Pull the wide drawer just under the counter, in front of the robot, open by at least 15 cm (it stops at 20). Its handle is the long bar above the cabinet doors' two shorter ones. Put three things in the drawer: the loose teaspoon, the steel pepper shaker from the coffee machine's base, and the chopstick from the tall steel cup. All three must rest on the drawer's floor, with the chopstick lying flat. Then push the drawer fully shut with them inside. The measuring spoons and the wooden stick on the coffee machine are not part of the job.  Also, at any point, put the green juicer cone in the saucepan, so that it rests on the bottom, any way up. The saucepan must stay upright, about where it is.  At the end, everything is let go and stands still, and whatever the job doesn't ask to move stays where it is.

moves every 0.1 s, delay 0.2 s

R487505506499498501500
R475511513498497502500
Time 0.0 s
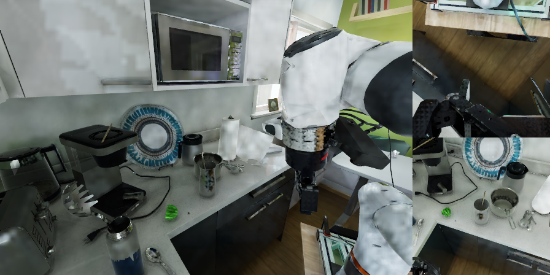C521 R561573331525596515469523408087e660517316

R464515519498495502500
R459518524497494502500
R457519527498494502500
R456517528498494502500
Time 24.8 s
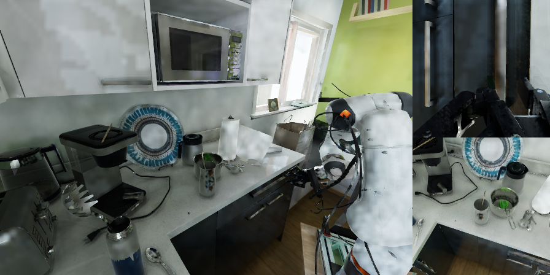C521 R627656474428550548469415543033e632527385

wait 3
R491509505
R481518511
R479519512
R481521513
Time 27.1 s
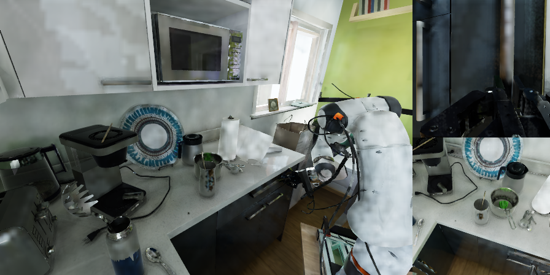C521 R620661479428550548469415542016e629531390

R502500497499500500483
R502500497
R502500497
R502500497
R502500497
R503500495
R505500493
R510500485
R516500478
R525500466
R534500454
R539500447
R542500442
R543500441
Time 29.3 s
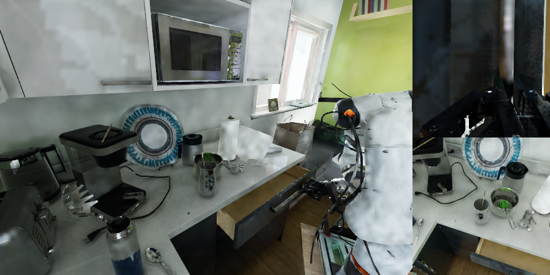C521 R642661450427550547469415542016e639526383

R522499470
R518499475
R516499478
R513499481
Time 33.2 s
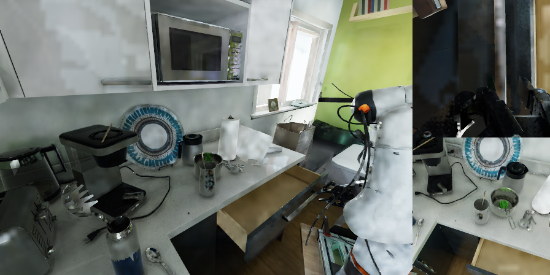C521 R651653432428559537465423554034e642518367

R451478485484498497500
R453482485484498496500
R456485486485498496500
R455486486485498496500
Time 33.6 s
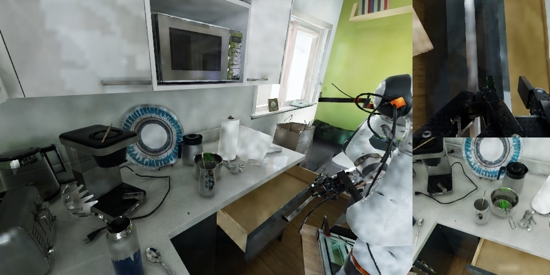C521 R636645429429566524461434564034e639511349

R455487487485499495500
R457488487485499495500
R456489487486499495526
R456489487486499495526
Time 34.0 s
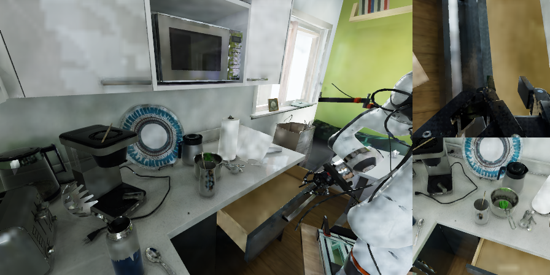C521 R622641427431572513457446573034e638509339

R458491487487499496523
R457492486487499496514
R457493486487499495505
R458493486487499495500
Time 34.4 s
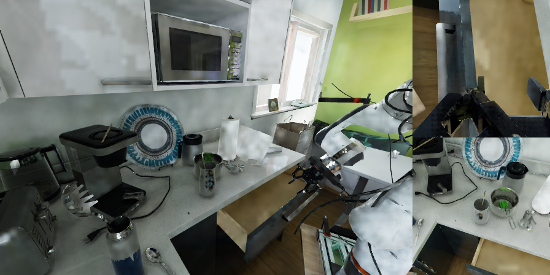C521 R608637424434575503455457578060e637509333

R457493485488500495500
R457493485488500496500
R458493486489500496500
R458494485489500496500
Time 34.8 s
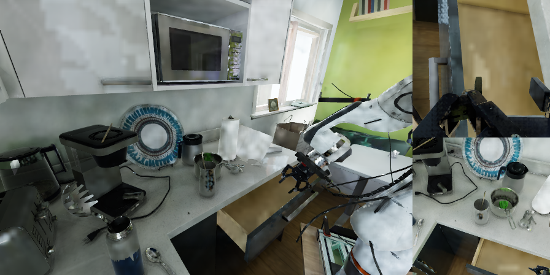C521 R595634421436577495454467582060e636509331

R457493486489501496500
R457493487490501496500
R456492487491502497500
R454492486491502498500
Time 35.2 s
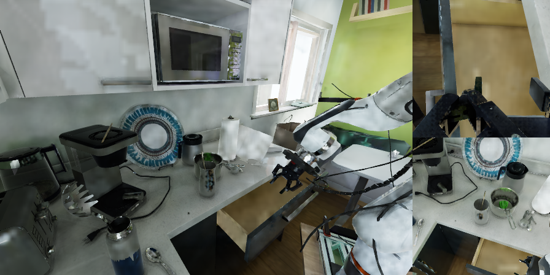C521 R582631416439578488453477585060e635509329

R455492486492503498500
R454492485492503499500
R453491484493504499500
R453492484493504499500
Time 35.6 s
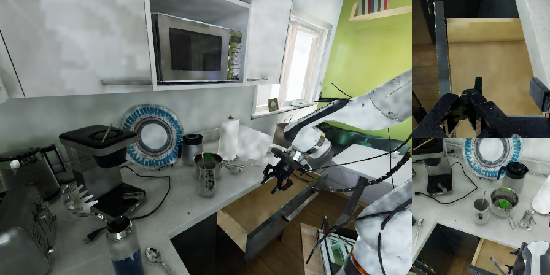C521 R570629412441579484454484587060e634509328

R453492483494504499500
R453492482495504500500
R454492481495504500500
R454492480495505500500
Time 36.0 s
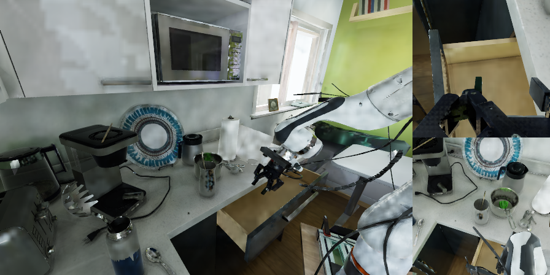C521 R556626407442579482457488590060e633509326

R453492480495505500500
R454492480496505500500
R453492479496505500500
R452493479496505500500
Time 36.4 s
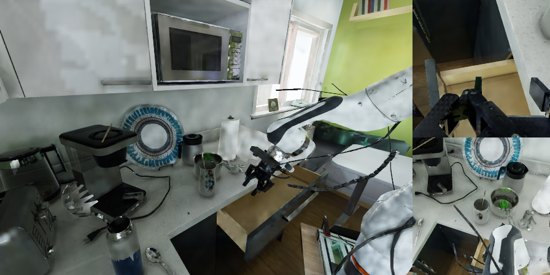C521 R544623402442579483461491592060e632509325

R453493479496505501500
R452494479496506501500
R451495479496506501500
R452496480496505500500
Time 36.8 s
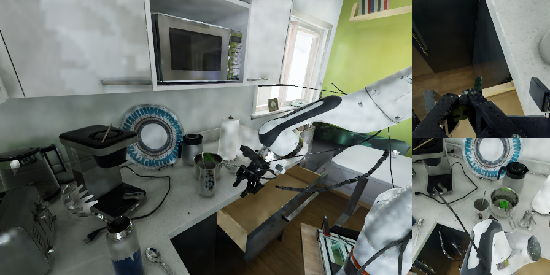C521 R531620396441579486466491594060e632509324

R450497481496505500500
R448499482496506500500
R448500483496506500500
R446502484495505500500
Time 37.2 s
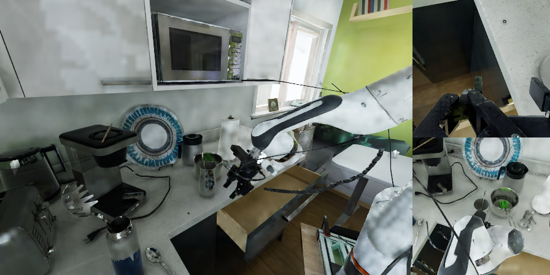C521 R519617390440579490472491595060e630509324

R444503486495505501500
R444503488495505501500
R443505490494505501500
R441505491494505501500
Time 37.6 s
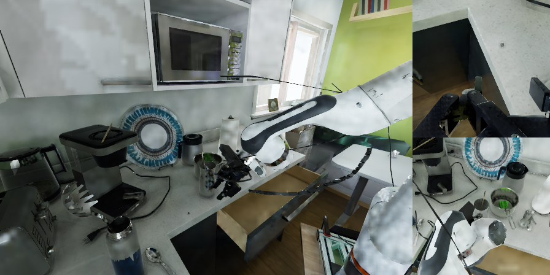C521 R506614386439579493477491597060e625509327

R442506492494505501500
R441507495494505501500
R440508498494504500500
R442509500495504500500
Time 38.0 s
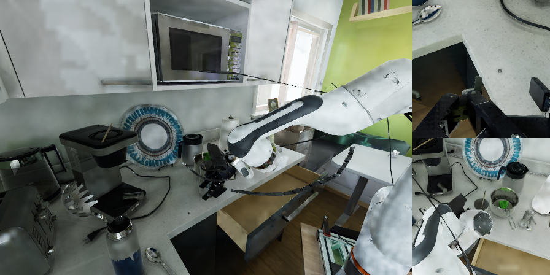C521 R492612384436577495483492598060e618510332

R441510504495503500500
R440511506494503500500
R441511507494503500500
R441512510494503500500
